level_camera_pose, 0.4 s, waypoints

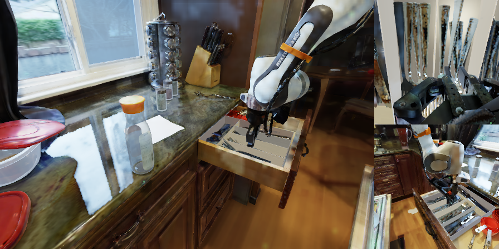R 260 438 637, 0 100 0, -52 0 -85, 21. Camera 326, 0 47 88, 100 0 0
R565609409500600500448500415021

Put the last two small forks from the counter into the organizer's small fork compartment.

R565585410500600500448500415020
